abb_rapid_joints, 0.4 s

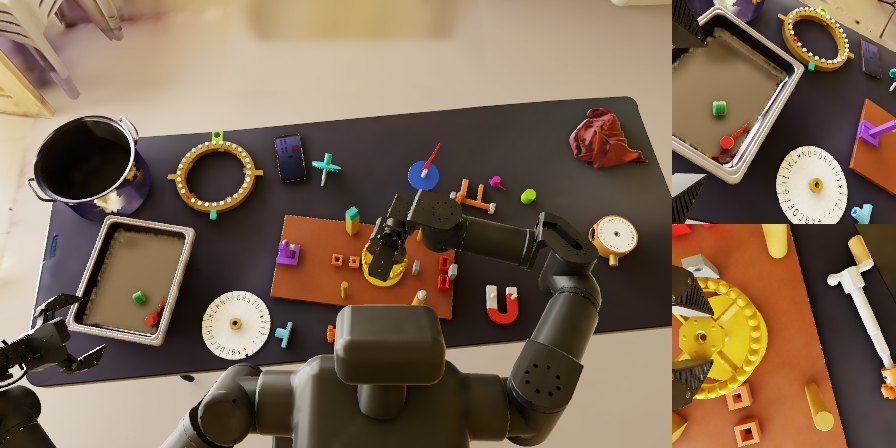R joints -70 -37 88 -106 19 4 86, 388 -49 101, 0 0 -100, 38 93 0, 42. L joints 60 41 79 -94 13 -22 -85, 187 608 242, 53 -27 -81, -82 -42 -40, 108. Camera -47 52 1351, 39 2 -92, 1 -100 -2
T_ROB_R: MoveAbsJ [-69.6,-37.0,87.9,-106.1,18.5,4.4,85.6], vmax, fine, tool0;
T_ROB_R: g_MoveTo 41.6;
T_ROB_L: MoveAbsJ [59.8,41.3,78.7,-94.2,13.1,-21.9,-84.8], vmax, fine, tool0;
T_ROB_L: g_MoveTo 107.8;

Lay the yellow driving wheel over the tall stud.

T_ROB_R: MoveAbsJ [-69.6,-36.7,88.7,-105.4,18.7,4.5,84.9], vmax, fine, tool0;
T_ROB_R: g_MoveTo 0.0;
